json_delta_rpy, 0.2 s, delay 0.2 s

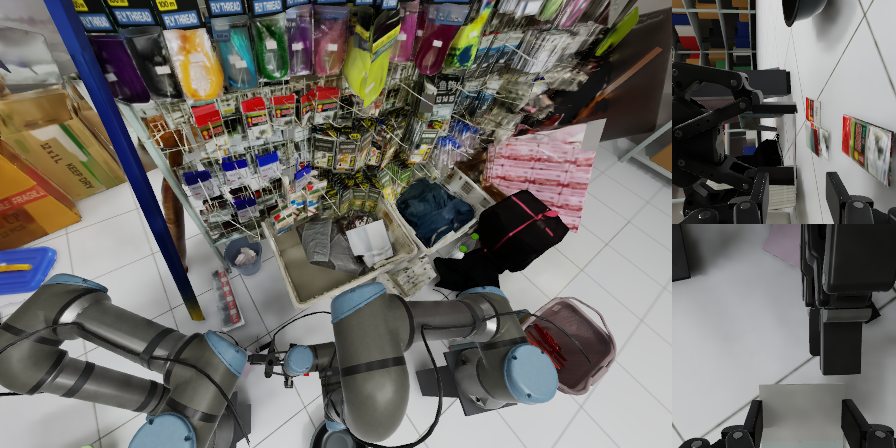R 141 186 112, 5 19 -98, 98 -19 1, 59. L 169 230 114, -17 -97 -17, 3 17 -98, 44. Camera 49 112 1250, 53 -16 -84, -16 -98 8

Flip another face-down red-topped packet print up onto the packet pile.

{"right": {"position": {"x": 1.4, "y": 1.1, "z": 0.5}, "grip": 0.56}}
